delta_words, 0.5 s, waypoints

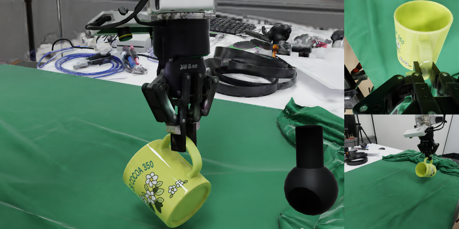R 16 319 632, 2 97 -25, 65 18 74, 18. Camera 459, 0 40 91, 100 0 0

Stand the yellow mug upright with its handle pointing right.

R right 22 down 29 near 8 tipaway 26 ccw 6 tipleft 31 close 18
